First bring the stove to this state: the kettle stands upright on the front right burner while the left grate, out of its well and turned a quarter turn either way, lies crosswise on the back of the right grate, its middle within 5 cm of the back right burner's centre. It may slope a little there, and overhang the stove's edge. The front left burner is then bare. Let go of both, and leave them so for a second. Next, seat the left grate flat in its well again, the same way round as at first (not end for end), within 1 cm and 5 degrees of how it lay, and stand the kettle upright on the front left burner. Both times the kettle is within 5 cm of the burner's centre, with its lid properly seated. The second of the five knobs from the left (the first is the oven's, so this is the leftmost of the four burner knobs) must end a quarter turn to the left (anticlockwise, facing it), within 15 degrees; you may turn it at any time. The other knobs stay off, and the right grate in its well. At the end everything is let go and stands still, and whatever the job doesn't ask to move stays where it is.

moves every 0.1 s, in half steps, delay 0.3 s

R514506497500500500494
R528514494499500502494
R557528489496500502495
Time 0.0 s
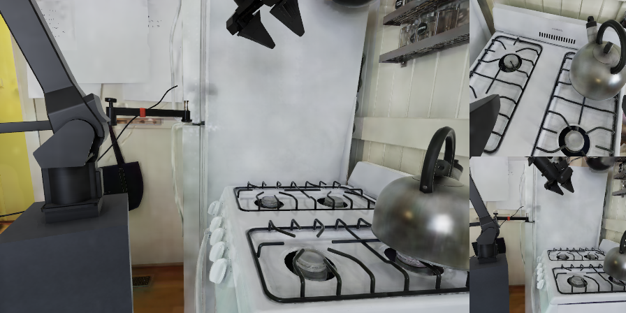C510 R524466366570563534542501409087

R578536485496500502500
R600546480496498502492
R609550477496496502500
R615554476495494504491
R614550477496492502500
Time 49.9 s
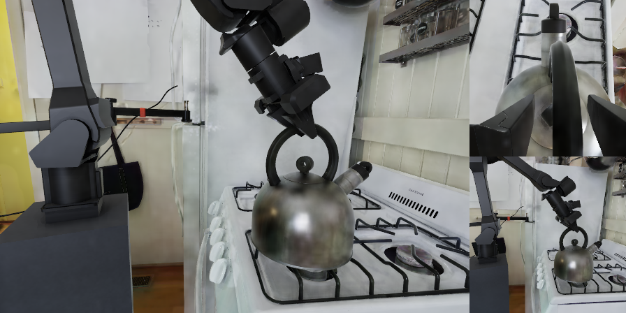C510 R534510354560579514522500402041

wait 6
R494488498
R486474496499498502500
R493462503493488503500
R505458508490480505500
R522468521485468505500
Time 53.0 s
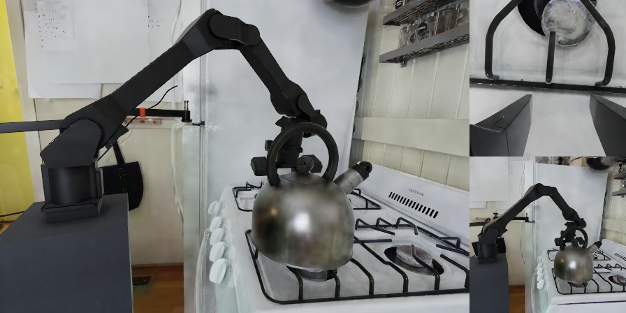C510 R535556411494595532597498524041

R499506502
hold
hold
hold
R500514504
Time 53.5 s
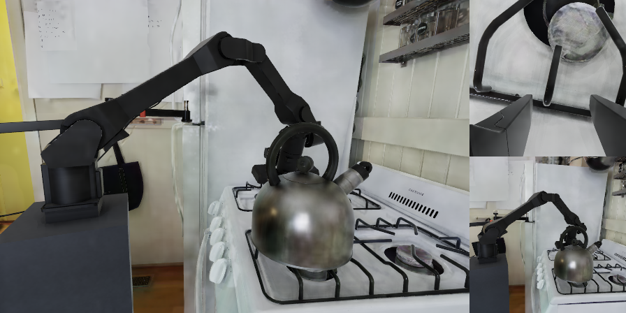C510 R535559413490594532595499531041

R501524510
R501540517
R499548521
R498546518
R499536513
R498524511
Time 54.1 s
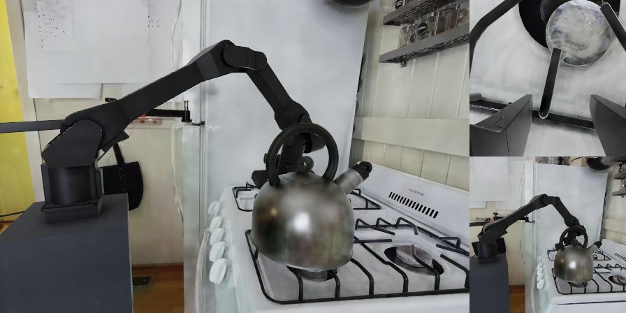C510 R534567416490594532595500532041

R499522509
R500516507
R498512506
R501504503
hold
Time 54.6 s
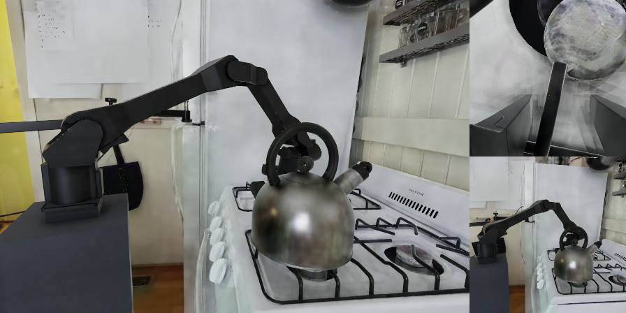C510 R534574418490594532595500532041

hold
hold
R496500507
R495500511
R489500517
R488498519
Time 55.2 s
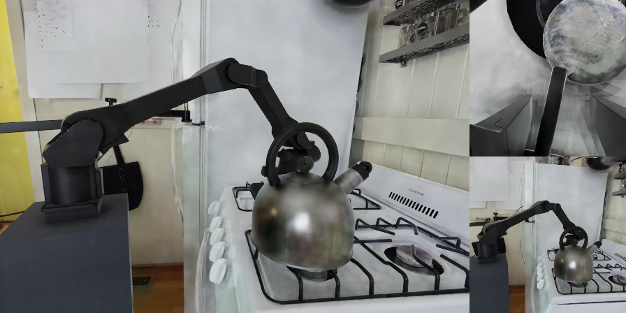C510 R534574419490594532595500532041

R488498519
R492496521
R490498520
R490498520
R491498518
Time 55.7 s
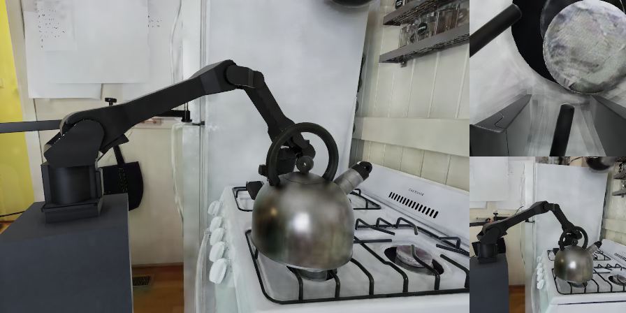C510 R531574423490594531595500532041

R493498512
R496498507
hold
hold
hold
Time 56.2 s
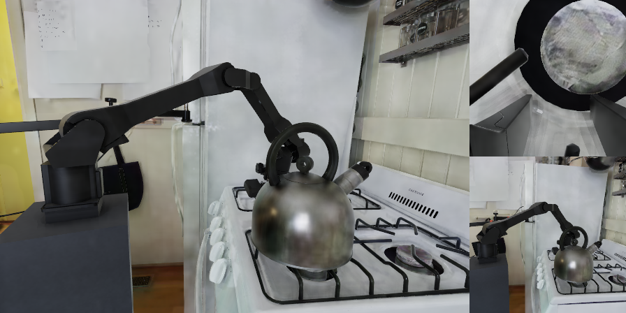C510 R530574426490594531595500532041

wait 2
R500486496
R502472489
R507442481
R508424472
R505412458501510498500
R503408450502520497500
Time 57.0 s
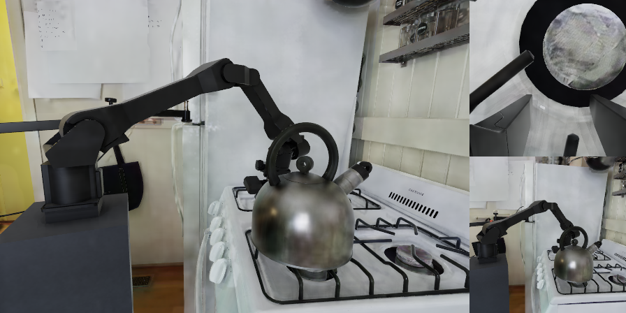C510 R530568425490595531595500531041

R498412432500534496500
R493412422503546492500
R489416417505552492500
R488416421505552492500
R488412421507552493500
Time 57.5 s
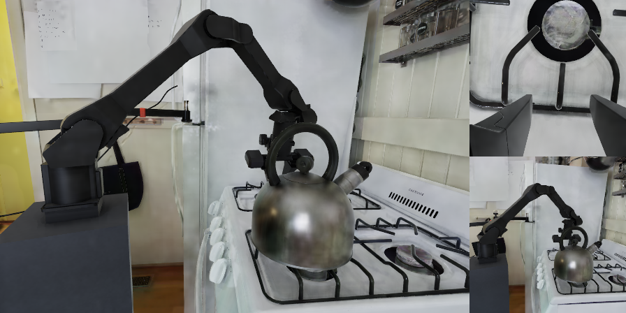C510 R530545411501594533599496511041

R485408422509550494500
R483408425511550493500
R485408427511552493500
R487416428511552493500
R489424427511550493500
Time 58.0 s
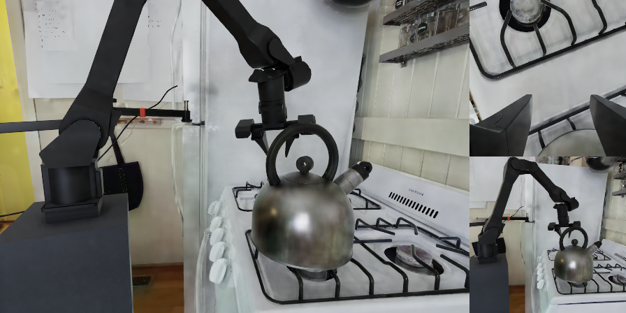C510 R527522392523591534593490466041

R493440425513550494500
R497448427513550494500
R499460426513550494500
R500468429514550492500
R502478430516550494505
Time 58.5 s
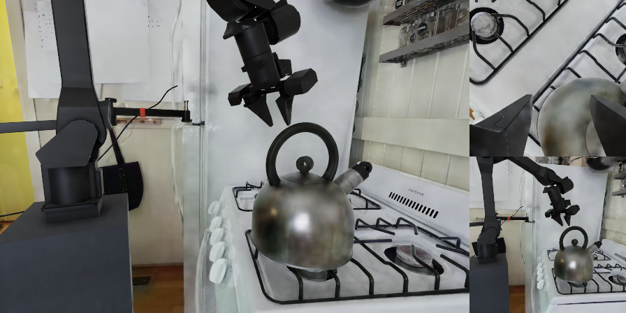C510 R525504374542586529569490428041

R505486432516548494505
R506492442513540494500
R504496453510532495500
R503498469508522495500
R502500478506516499500
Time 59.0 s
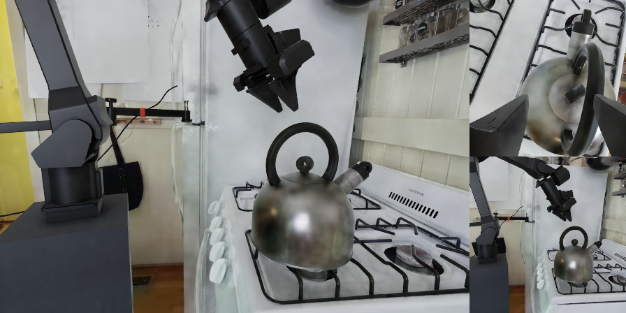C510 R525498357557580518533497406046

R500498488503508499500
R499498497
hold
hold
hold
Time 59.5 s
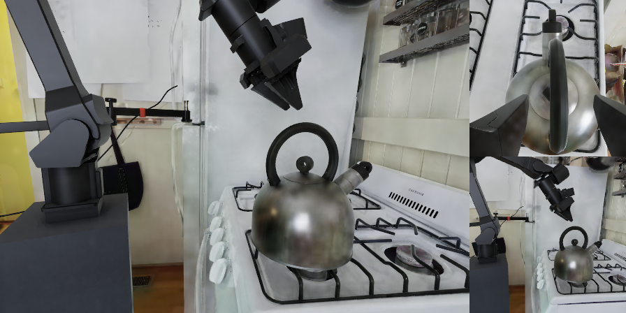C510 R526498352560579514522501402046

hold
R510512499
R521524501
R531540503
R536548506
R529540507
R521528504
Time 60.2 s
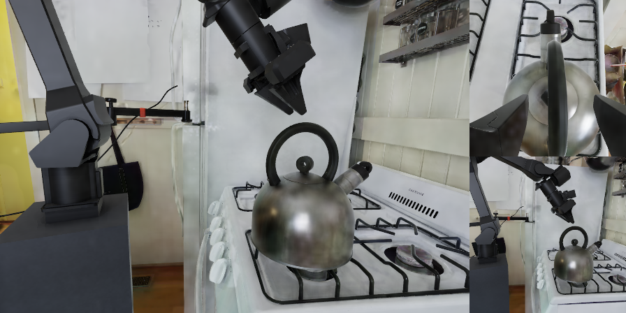C510 R529502352561578513521500402046

R513518501
R509514501
R505506503500500500460
R502504501500500500460
R500500500500500500470
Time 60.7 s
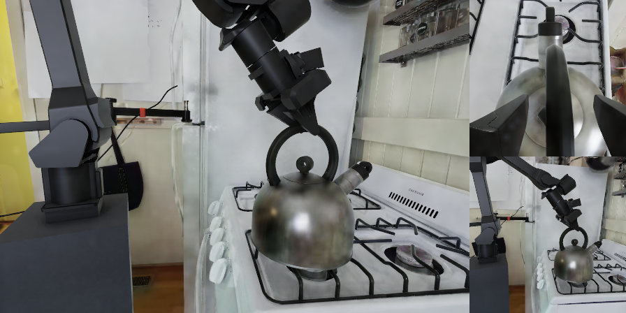C510 R534509353560579513521501402046

R500502500500498500488
R501500498500500500488
R498500499500500500488
hold
hold
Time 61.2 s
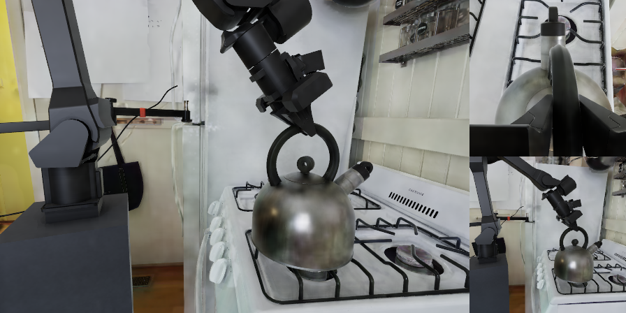C510 R535509353561578514522501402013

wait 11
R502494501
R502484501
R502476504
R504468509500500496490
R505468515
R504472517
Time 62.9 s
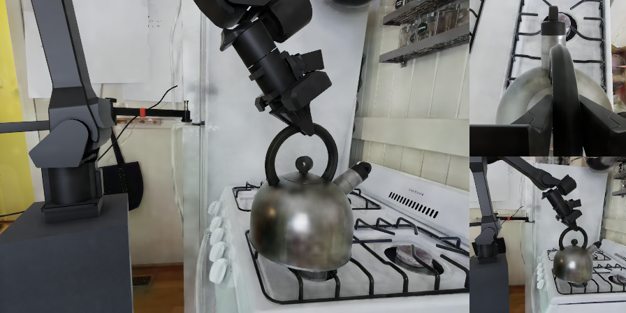C510 R534508353559580514522500402013

R502480511
R504484509
R503490507
R503490502
R504492500
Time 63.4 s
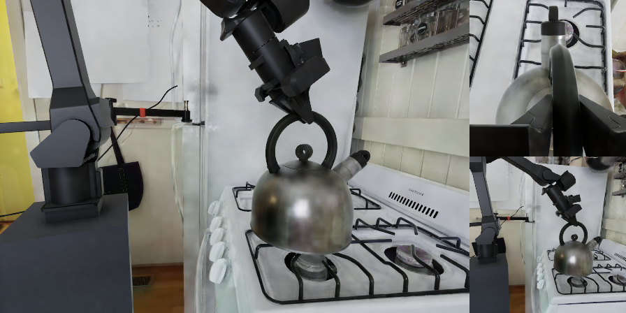C510 R534504356560579514522500402013

R504492500
R503494499
R504494500
R503496502
R502494501
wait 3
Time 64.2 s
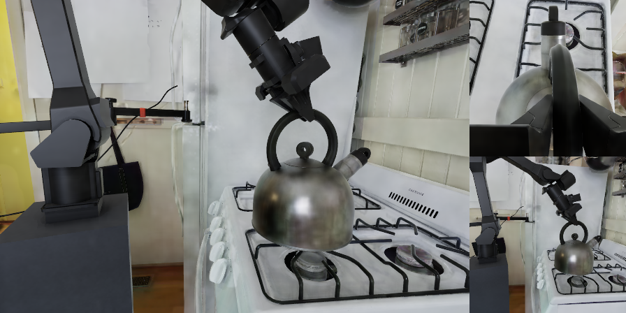C510 R534503357561578514522500402013

hold
R499498513
R499498523
R499496547502496501490
R499494561
R498494582500494500490
R498494596500492500490
R497494602500492500490
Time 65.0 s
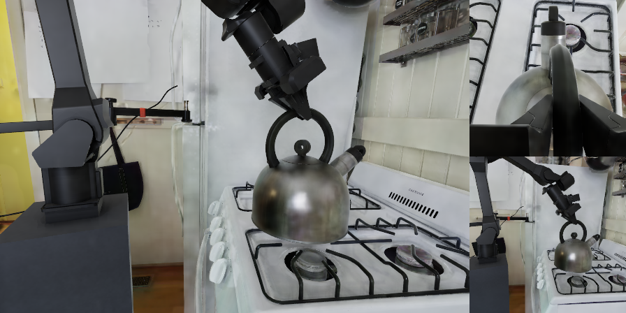C510 R534502365560578515524501403013

R498494605502494501490
R499496603500494500490
R499496603500492500490
R497496602500492500490
R497496602500492500490
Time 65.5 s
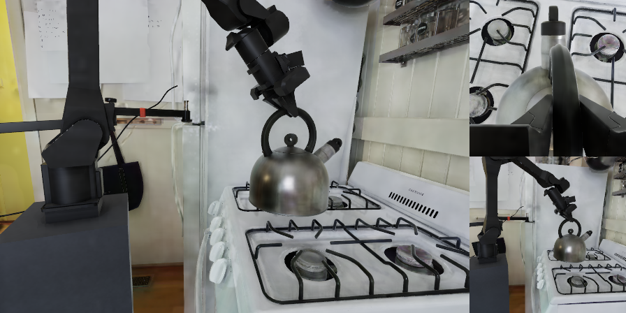C510 R534501391559578519530501405013

R497498602500492500490
R499498603500492500490
R498498600500494500490
R497502595500494500490
R499508577
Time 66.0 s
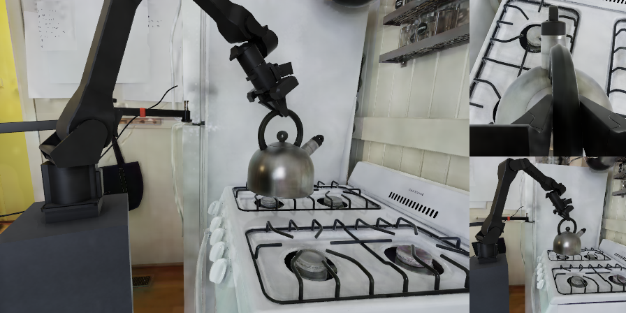C510 R534501417557579523537500407013

R498512563500496500490
R503522537
R502532520
R500534507
R499530502499498502490
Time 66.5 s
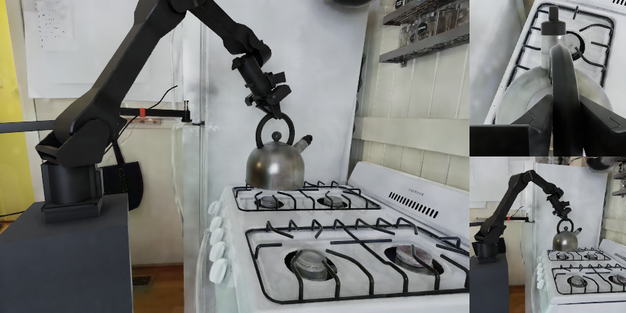C510 R533503434556579526541501409013

R498518499
R498514499
R501508498
R501506498
R498506499
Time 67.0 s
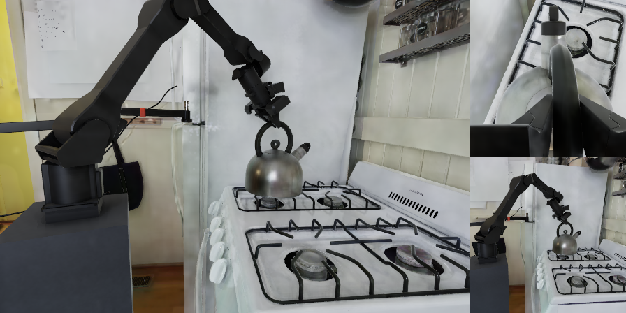C510 R533510436556579526542501409013

R498506499
R498506499
R498506499
hold
R498504499
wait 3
R500500500500500500534
R500502500499500502534
R500502500499500502530
R500500500500500500508
hold
